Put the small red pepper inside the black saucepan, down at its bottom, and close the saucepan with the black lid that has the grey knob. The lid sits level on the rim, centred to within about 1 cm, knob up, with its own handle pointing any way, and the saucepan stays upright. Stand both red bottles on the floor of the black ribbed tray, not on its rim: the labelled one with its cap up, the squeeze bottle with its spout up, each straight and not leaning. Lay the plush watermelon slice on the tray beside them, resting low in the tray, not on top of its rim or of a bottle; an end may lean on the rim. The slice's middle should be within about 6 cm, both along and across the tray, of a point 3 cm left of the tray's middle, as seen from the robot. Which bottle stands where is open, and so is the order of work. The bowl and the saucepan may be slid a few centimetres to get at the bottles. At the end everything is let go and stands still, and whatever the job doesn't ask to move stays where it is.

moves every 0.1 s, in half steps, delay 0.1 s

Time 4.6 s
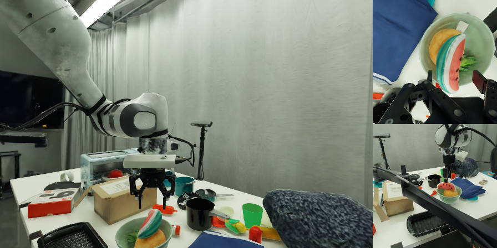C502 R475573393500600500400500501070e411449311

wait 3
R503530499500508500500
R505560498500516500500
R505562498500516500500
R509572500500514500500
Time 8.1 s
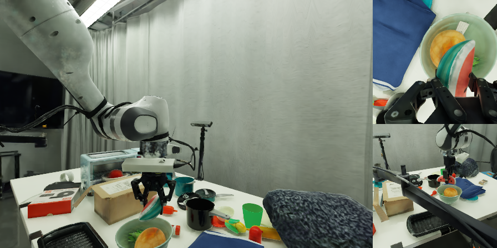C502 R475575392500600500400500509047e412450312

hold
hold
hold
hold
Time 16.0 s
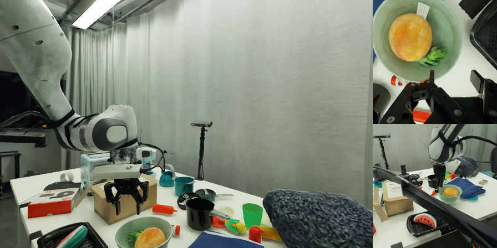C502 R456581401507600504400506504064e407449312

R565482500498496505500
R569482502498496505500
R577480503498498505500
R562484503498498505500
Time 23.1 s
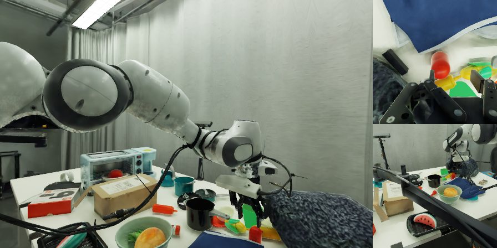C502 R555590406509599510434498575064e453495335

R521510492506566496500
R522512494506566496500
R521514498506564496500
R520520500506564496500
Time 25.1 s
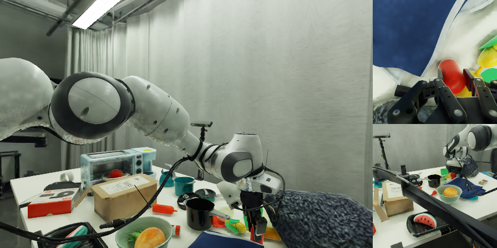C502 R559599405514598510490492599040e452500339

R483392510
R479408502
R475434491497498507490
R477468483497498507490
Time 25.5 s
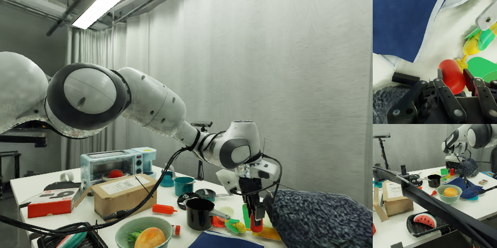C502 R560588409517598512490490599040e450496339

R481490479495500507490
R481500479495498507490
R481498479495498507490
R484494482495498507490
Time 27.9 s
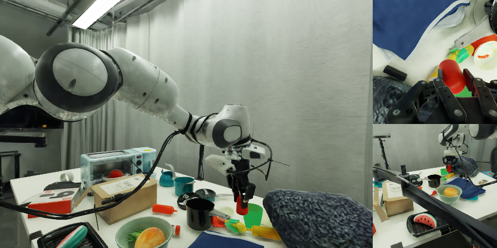C502 R548576415510599510462494593040e446488338

R440488517491468505490
R433486523491464505490
R425486526489460504490
R440488517492468503490
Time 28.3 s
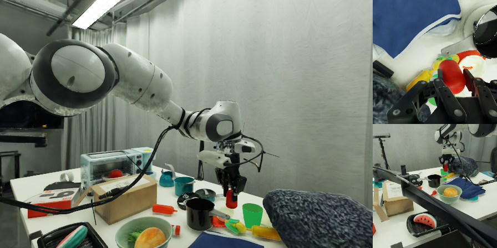C502 R540574420507599509447496585040e444486339

R430488524492464503490
R425488526490460502490
R438492516492468503490
R431494522490464502490
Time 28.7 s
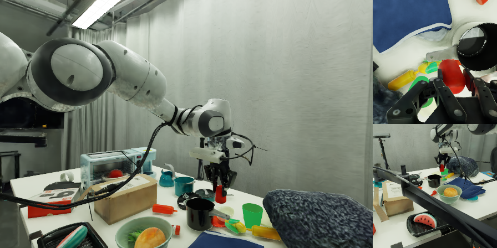C502 R531572425504600507432498573040e442485340

R426496524489460504490
R441498515492468503490
R436506522492464503490
R430512524490460502490
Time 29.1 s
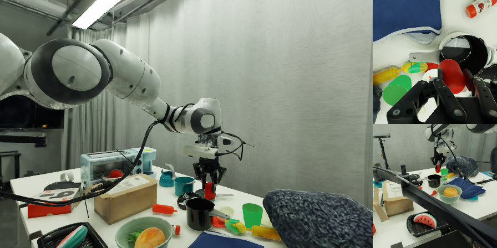C502 R522572431502600504419499559040e439484342

R444514517490468502490
R458538510493476501490
R475558502496484500490
R486572496496486500490
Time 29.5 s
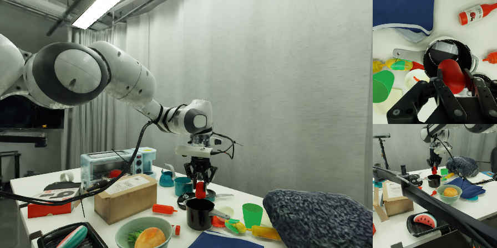C502 R514574434500600502411499546040e438484343

R496568500496490498490
R502564505499494497490
R508554508
R508546508
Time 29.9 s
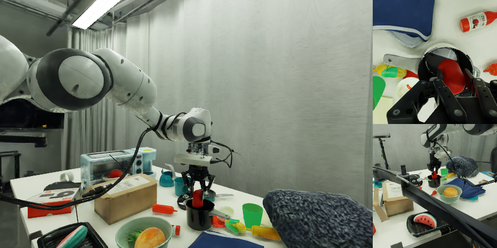C502 R512582433498600499409499541040e438486344

R509540509
R508536508
R508534508
R508534508
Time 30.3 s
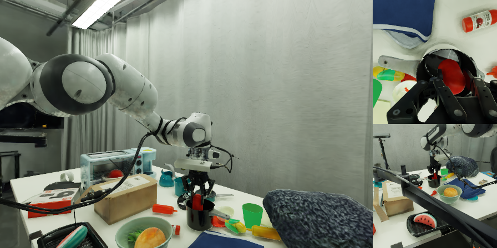C502 R512586433498600499409499540040e439488345

R508534506
R508530506
R507524505
R507518505
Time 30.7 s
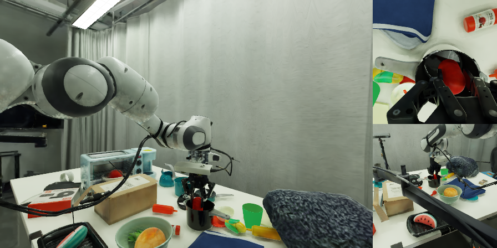C502 R512589433498600499409499540040e439489345

R507516505
R508514506
R507514505
R505512504
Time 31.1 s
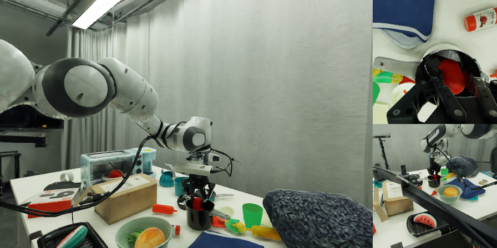C502 R512589433499600499409499540040e439489346

R504510502
R504506502
hold
hold
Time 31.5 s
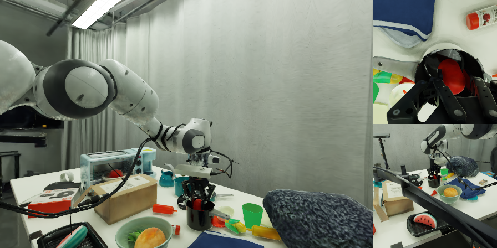C502 R513591434499600500408500540040e439489346

hold
hold
hold
hold
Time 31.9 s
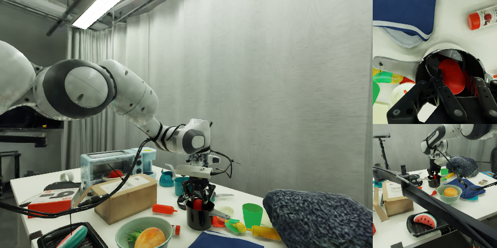C502 R513591434500600499408500540040e439490346

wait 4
R505510502
R511522505
R512530503
R511538505
R510534507
R508526506
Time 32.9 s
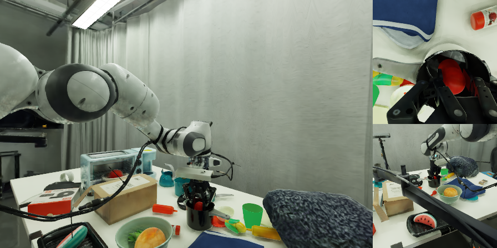C502 R514594434500600499409501540040e439491347

R508518506
R507510505
R507506505
R505506504
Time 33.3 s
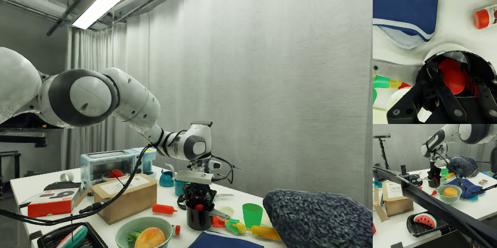C502 R514597434500600499409501540040e440493347

R505504504502500501514
R505504502502500501510
R505504502502500501510
R504504502502500501505
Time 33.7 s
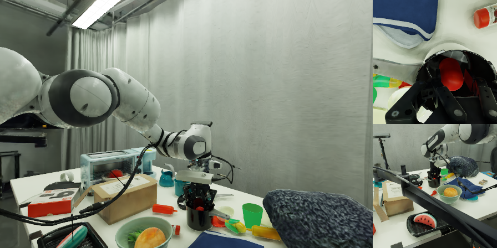C502 R514597434500600499409501540048e440493347

R504476502
R501446503
R496420505503490499500
R487402505502478496500
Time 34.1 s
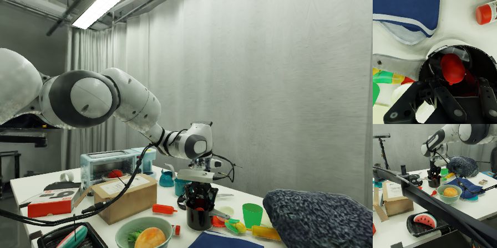C502 R517593436502600501408502540051e440493347

R474414510501464494500
R461432518500454491500
R453460523496448489494
R451480527497446488494
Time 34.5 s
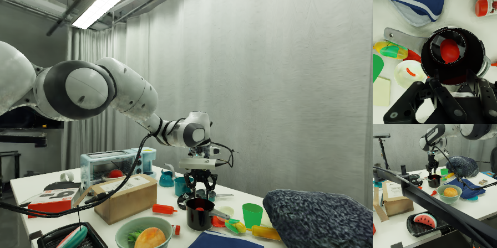C502 R516583441506600505404504526050e438490346

R453492532498444484495
R458496532501444483500
R459498532501444483500
R460496531501444483500
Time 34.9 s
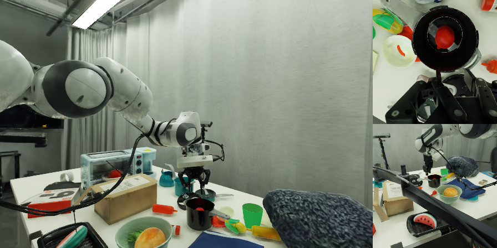C502 R511583448511599509401511500044e436489348

R460496531501444483500
R462498531501444483500
R461502533501444483500
R461504533501444483500
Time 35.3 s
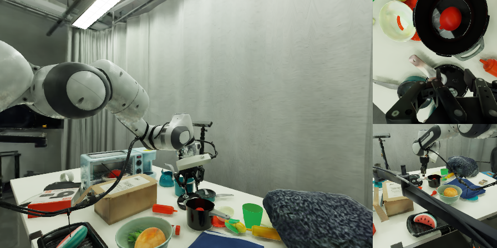C502 R507584456516598515405520475044e435489349

R462508536501444483500
R466512537503444484500
R467516540504444482500
R471522542504444482500
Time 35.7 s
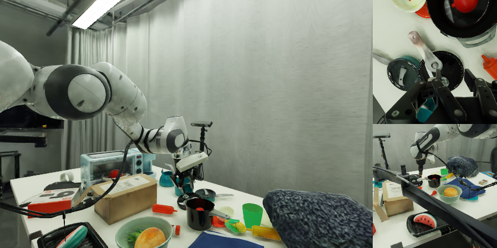C502 R503585463519596522417528452044e434489349

R474524539503446484500
R478524534502450486500
R486520527503458488500
R492518523502466490500
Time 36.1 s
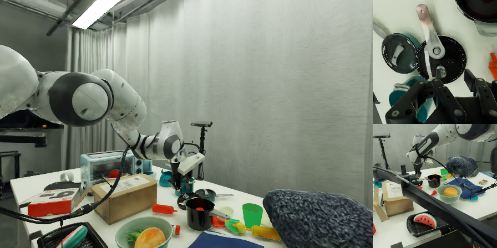C502 R499589469520594528434534434044e435492350

R495514517502472490500
R497512516501476492500
R496512518503478493500
R496512518502478495500
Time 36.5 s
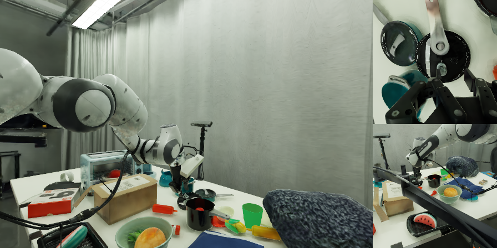C502 R498591471520593532444537426044e436494351

R496512518502478495500
R498508514502482495500
R498504510502488496500
R497500507502492496500
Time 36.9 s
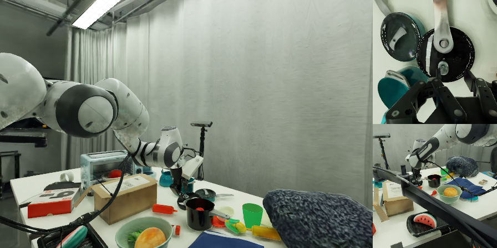C502 R498593473519592534450539423044e437496351

R498496505501494498500
R496496505501494498500
R497496503
R497498501
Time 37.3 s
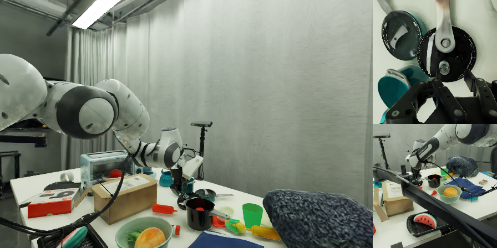C502 R498593474519592535452540422044e437496351

hold
hold
hold
hold
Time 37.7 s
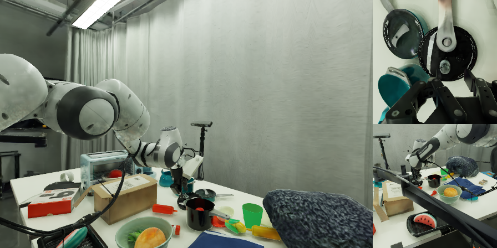C502 R498593474519592535453540421044e438497351

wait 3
R511512509496496498500
R522524520495492498500
R524534524495492498500
R522544525494494499500
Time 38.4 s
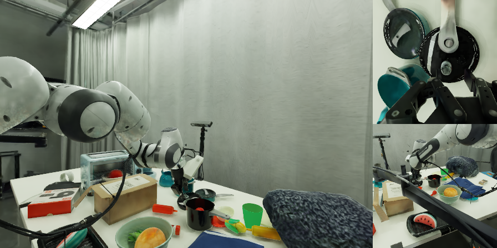C502 R499594475519591536456540420044e438499351

R514540522
R509534519
R504520515
R501508512
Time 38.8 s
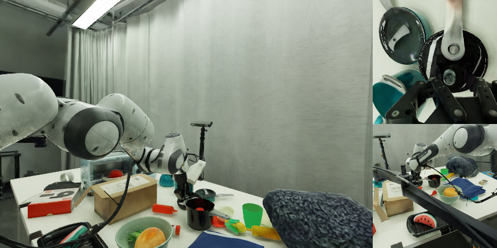C502 R502600478519591536457541419044e439507353

R498506505495500502460
R495506502495500502460
R494506499495500502460
R495506498495500502468
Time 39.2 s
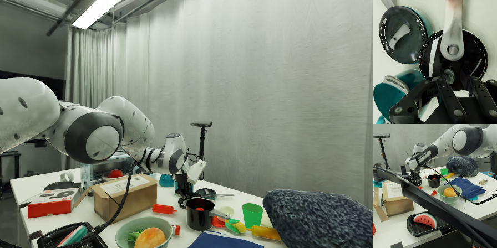C502 R502600478519591536457541419027e439508354

R495508498495500502478
R495508498496500500479
R495490498496500500479
R495470496497500501479
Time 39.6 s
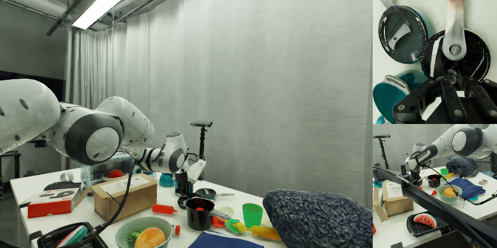C502 R502600479518592535457539418021e439509354

R497438497
R501408498
R502412496
R498430495
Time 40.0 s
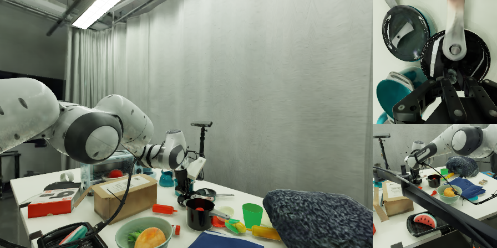C502 R502596479518592534457538418021e439508354

R497454492
R495474491
R495482491
R495482491
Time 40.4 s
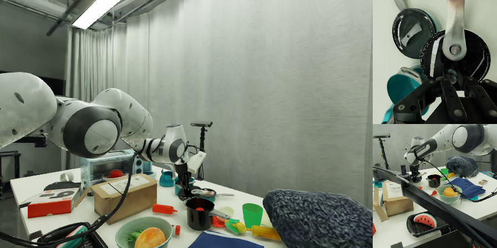C502 R502591479519592533458538418021e438505354

R495482491
R495484491
R497490492
R498496495
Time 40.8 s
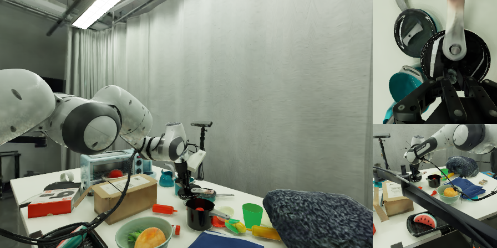C502 R502588479518592533457538418021e438503353

hold
R499504502
R500504504
R501502507
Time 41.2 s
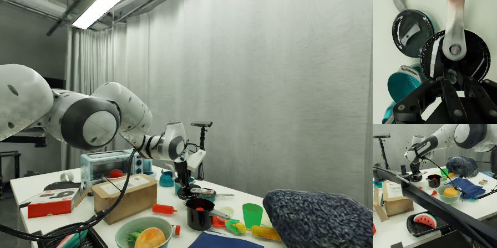C502 R501588477518593533457537418021e438501353

R503500508
R504500506
R502500505
R503500503
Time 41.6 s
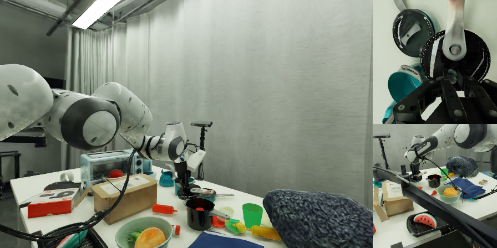C502 R501588478518592534457538418021e438501352

R503502503
R503502503
R506462485497494503490
R510422467492486508490
R514412438489484510490
R516414415484482511490
R513430401483482510490
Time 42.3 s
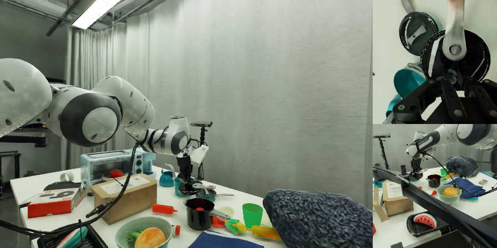C502 R504580475514593534461537416021e440498350

R500460415485486509490
R495478408484488511490
R493490401483486510490
R498492390482484512490
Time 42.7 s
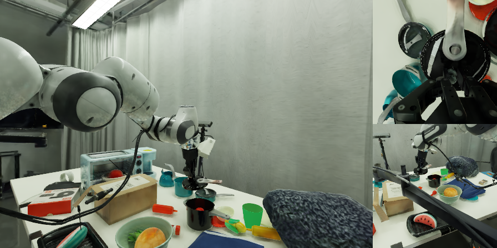C502 R508573465508595531467532411021e443490343

R498492405485488509490
R499496403485488509490
R495502406485488509490
R495506408485488509490
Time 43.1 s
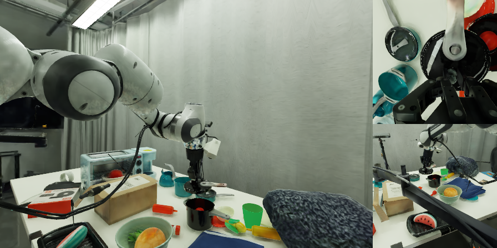C502 R510572453503596527472527408021e445485337

R494506414485490509490
R492502433488492508490
R490508448490494507490
R487512459491494505490
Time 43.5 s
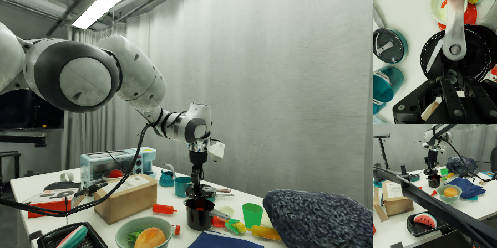C502 R512574444499597524476523406021e446482333

R488516464491496505490
R489514467491496505490
R492512468491496505490
R494510469494496504490
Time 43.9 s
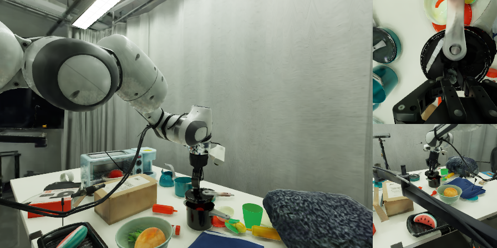C502 R511577441498598522478521405021e447482332

R495512472494498504490
R495512472493498506490
R494508478494498504490
R495502482494500504490
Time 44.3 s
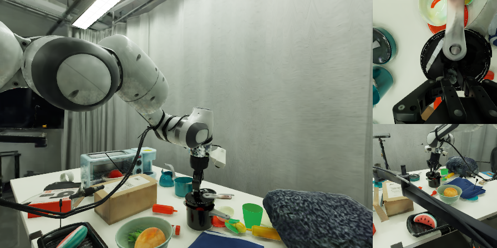C502 R512579439497598521479520404021e447482332

R493500486494500504490
R493500486
R493500486
R494500489
R496498489
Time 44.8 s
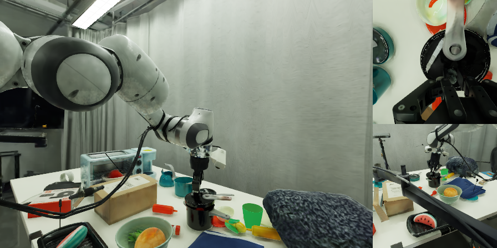C502 R511580438496598520480518404021e447482331

R499496493
R502494496
R503494499
R502494501
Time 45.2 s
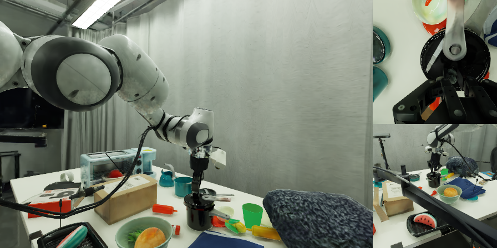C502 R511580437495598518479517404021e447482331

hold
hold
hold
hold
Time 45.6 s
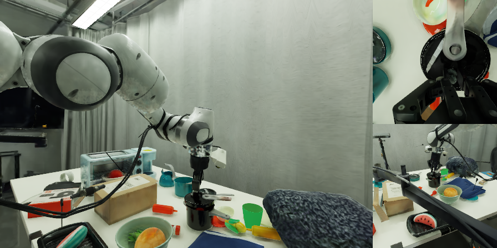C502 R511579437495598518479517404021e447482331

hold
R501510503
R502520505
R502526505
R502530505
R504530506
R504526506
R506522507
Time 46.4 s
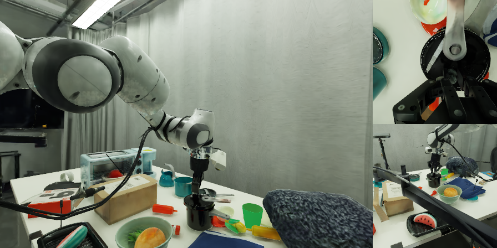C502 R510581437494598518479516403021e448482332

R508518508
R508514508503500497524
R508512508503500497524
R509512509503500497524
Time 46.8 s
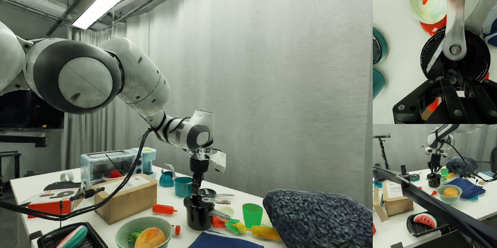C502 R510582436493598517479516403025e448483332

R509512509503500497516
R505490509503500499506
R501468507
R475468522499502506500
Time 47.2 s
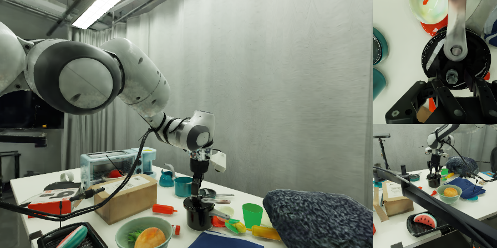C502 R511582437494598518479516404044e448483332

R445474535498502514500
R438484532495502515500
R429504537495502517507
R428522540494502519507
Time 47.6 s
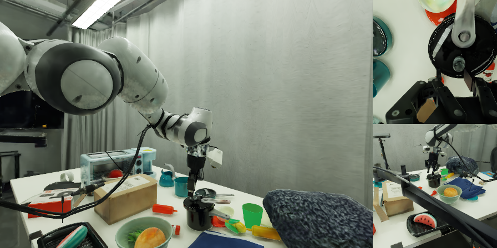C502 R505579441490598519479516404044e447483333

R431532542494504519506
R432542544493504521500
R437546544495504522500
R442544542495504522500
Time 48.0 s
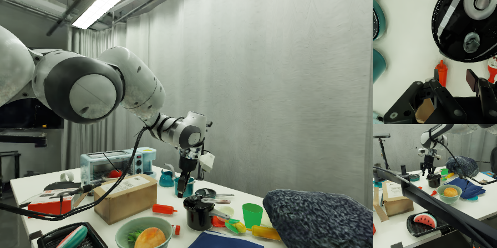C502 R495583447482597516477512403051e446486337

R460532531495504515500
R470530524496504514500
R474526519496504514500
R476524515496504514500
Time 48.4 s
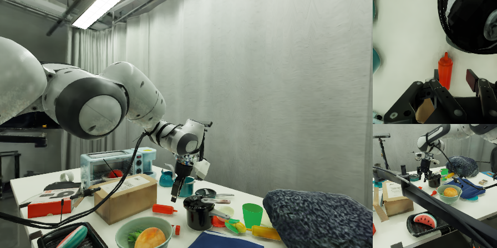C502 R488590451476596516476510403051e447492341

R478522514495502511500
R481518513496502509500
R483514514496502509500
R484512512496502509500
